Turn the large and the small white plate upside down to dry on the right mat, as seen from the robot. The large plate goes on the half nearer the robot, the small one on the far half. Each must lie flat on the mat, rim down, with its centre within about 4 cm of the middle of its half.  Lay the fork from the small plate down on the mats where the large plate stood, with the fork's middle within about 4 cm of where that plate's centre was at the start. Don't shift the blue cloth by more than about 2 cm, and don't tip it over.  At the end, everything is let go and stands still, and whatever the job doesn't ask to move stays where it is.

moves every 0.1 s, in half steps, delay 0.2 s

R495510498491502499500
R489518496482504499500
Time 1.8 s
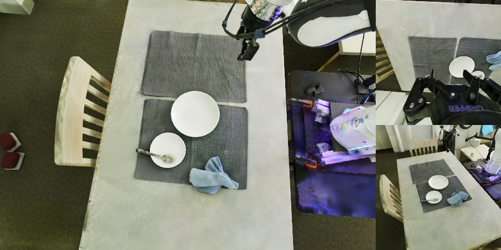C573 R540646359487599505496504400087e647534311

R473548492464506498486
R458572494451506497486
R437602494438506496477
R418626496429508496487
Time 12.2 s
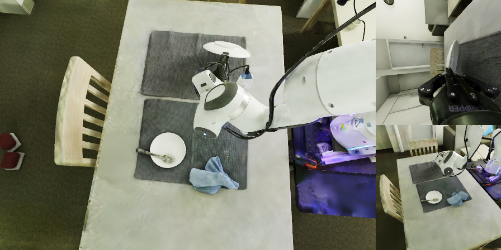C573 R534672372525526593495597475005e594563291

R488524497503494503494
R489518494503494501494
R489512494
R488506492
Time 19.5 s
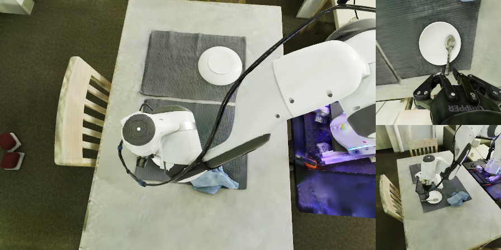C573 R463694284487599504475500403033e581584300

hold
R499496503
R501494502
R501496502
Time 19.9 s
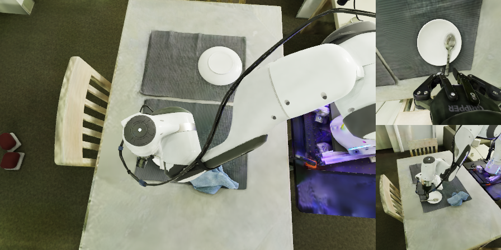C573 R462696284487599503475500403033e580585300

R503498503
R505498502
R504498500
R504498500
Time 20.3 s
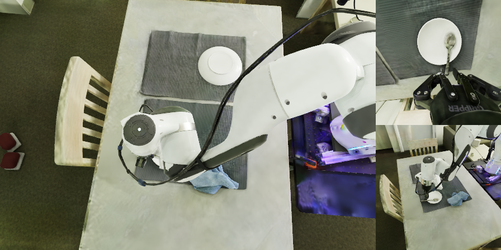C573 R462695284486599503475500403033e580585300

R504498498
R504498500
R504498500
R504498500
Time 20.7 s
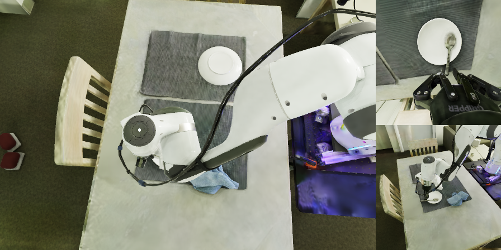C573 R462696284486599504475500403033e580586299

R504498500
R492510501
R481522502
R474542500
R467560499
R472566497
R477564497
R482544499
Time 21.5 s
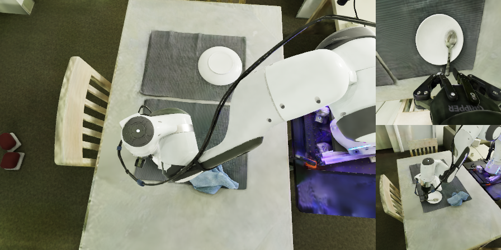C573 R460700284486599504475500403033e579590299

R482526499
R485512500500500500467
R489508500499500498467
R492508501499500498470
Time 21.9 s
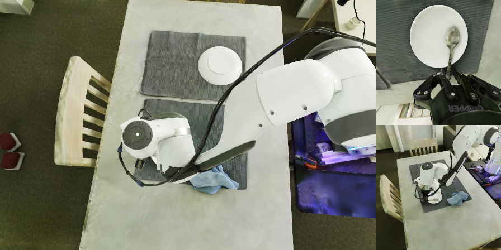C573 R459705284486599504475500403030e577595298

R494510501499500498480
R494510501500500500488
R496510500500500500488
R497490499500500500488
